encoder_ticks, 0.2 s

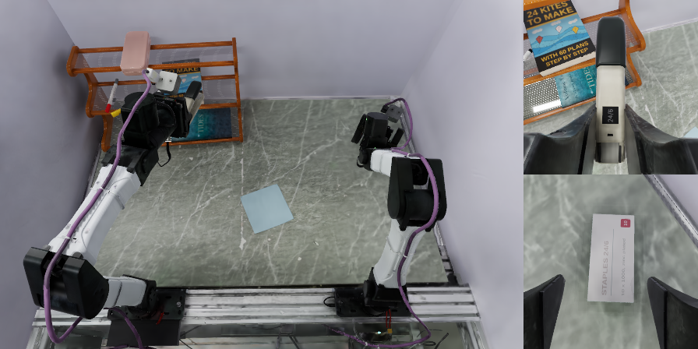R joints -3 116 66 18 25 13, 515 -397 71, 75 -46 -47, -51 -86 2, 83. L joints -13 79 70 -9 3 1, 426 196 308, 92 -27 -30, -28 -96 0, 26. Camera -135 4 952, 50 -1 -86, -1 -100 1
2015,3369,2802,2255,2329,2195,83,1902,2942,2849,1941,2080,2061,26

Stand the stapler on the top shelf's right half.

2016,3395,2828,2290,2355,2207,83,1935,2975,2966,1893,2023,2046,0
